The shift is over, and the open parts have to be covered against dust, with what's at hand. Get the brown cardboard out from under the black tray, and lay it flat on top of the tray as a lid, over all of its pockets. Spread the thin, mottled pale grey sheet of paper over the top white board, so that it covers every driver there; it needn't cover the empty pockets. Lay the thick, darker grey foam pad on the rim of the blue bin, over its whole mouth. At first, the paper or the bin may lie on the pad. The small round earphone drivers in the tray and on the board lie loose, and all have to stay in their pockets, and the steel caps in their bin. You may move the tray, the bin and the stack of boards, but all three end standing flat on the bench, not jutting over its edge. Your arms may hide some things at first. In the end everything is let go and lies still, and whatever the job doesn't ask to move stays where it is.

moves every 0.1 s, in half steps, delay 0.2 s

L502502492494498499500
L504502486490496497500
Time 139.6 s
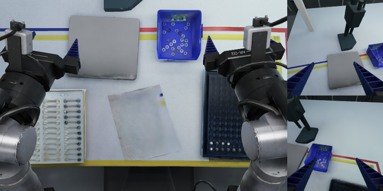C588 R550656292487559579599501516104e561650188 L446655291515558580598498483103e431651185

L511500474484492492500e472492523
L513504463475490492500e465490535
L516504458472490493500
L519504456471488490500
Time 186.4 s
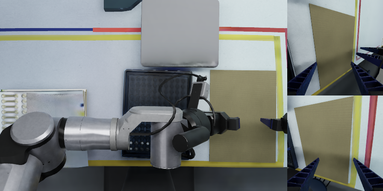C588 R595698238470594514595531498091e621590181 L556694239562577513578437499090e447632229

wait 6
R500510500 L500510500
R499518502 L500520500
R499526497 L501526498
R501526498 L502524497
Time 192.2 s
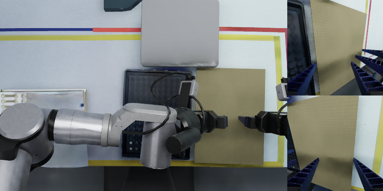C588 R576699239472595514596529497091e620595184 L544696240554583514584446499090e441626234

R421494499 L451494496500502507500
R423494500 L452492495500504504500
R418496500502500504500e481554508 L446492496501504505500
R424494499e480552507 L452494499501502505500e464496495
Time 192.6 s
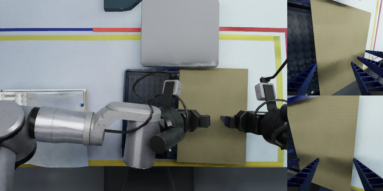C588 R563699240472595514596529497091e617603186 L531697240548587513587451499090e433624235

R424494499 L453492497501502505500e463498492
R417494502 L448492497499502506500
R424494499 L453494497499502506500
R424494499 L453494500501502505500
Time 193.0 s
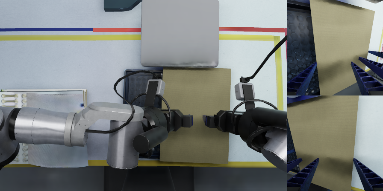C588 R549699240472595515596529496091e613613189 L518698240542590513591458498090e424621234

R418494500 L447494499501502505500
R423492500 L450494498501502505500
R433494499 L461494495500502504500e469496489
R441496497 L468496495501504503500e475500487
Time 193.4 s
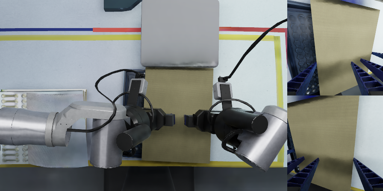C588 R536699240472595515596529497091e607622194 L505699241535593514593465498090e417618233

R447496499500500504500 L476496497499502502500
R456496499e473528507 L484494500
R466496498e477522503 L494492499501502498500
R472500500 L499494497
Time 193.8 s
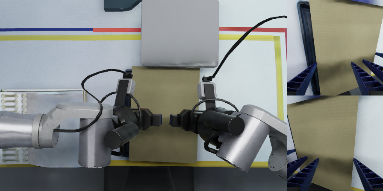C588 R527699240471595515596529496091e601627197 L496700241531594513595469498090e412617232

R475504499 L502498497501502498500
R478502498 L504498498
R478502498 L505498499
R477502500 L504498500
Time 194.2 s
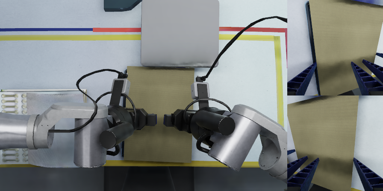C588 R524700240471595515595529496091e598630197 L494701241530595513596471497091e410617231

R482500499 L507496500
R487500499 L513498501
R488504500 L516502500
R489502498 L514500499
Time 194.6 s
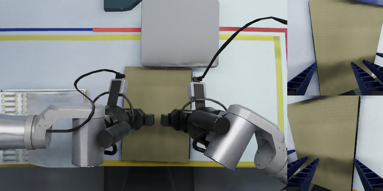C588 R523701240471595515595529496091e597631198 L492702241529595513596471497091e409617230

R488498497 L515494498
R488496497 L515492498
R489496498 L515492498
R489496498 L515492498
R488496497 L515492498
R488496497 L515492498
R489496498 L515492498
R492496498 L511492497
R497496498 L508492498
R504494498 L500490500
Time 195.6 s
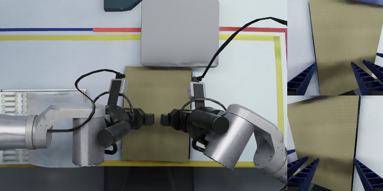C588 R523702240471595515595530496091e597631198 L492702241530595513596471497091e408617230

R513490498 L491488499
R517472499 L486470501
R517454499 L487452499
R525434501 L481430505
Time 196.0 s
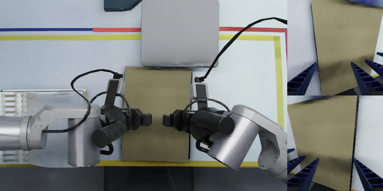C588 R525700240470594514595531497091e600629197 L490700240531594512595469497090e405614229

R535422504 L472420504
R547424507 L457422505
R555430505e541448482 L448426501e445448474
R547452503e530462481 L459446503e459462475
